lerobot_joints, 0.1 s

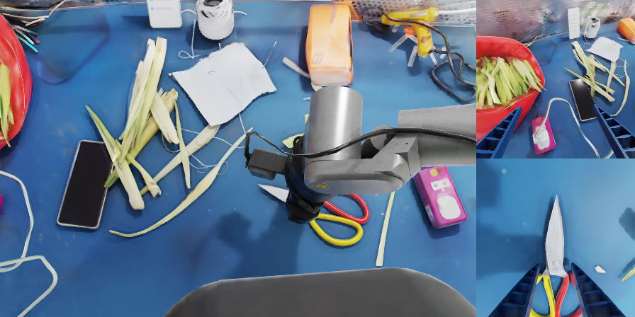R joints -89 -55 97 -110 99 -63 103, 323 -134 22, 0 0 -100, 91 -42 0, 44. L joints 17 50 54 -122 -86 -78 -67, 334 413 245, 74 -31 -60, -37 -93 3, 101. Camera 134 3 779, 35 -3 -94, -7 -100 0
{"right_j1.pos": -88.8, "right_j2.pos": -54.8, "right_j3.pos": 96.5, "right_j4.pos": -109.5, "right_j5.pos": 98.6, "right_j6.pos": -63.4, "right_j7.pos": 103.1, "right_grip.pos": 43, "left_j1.pos": 17.4, "left_j2.pos": 50.4, "left_j3.pos": 53.9, "left_j4.pos": -121.7, "left_j5.pos": -86.3, "left_j6.pos": -78.0, "left_j7.pos": -66.6, "left_grip.pos": 100}

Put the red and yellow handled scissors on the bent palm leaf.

{"right_j1.pos": -88.1, "right_j2.pos": -54.0, "right_j3.pos": 96.9, "right_j4.pos": -108.7, "right_j5.pos": 99.3, "right_j6.pos": -62.8, "right_j7.pos": 103.2, "right_grip.pos": 44, "left_j1.pos": 17.4, "left_j2.pos": 50.4, "left_j3.pos": 53.9, "left_j4.pos": -121.7, "left_j5.pos": -86.3, "left_j6.pos": -78.0, "left_j7.pos": -66.6, "left_grip.pos": 100}
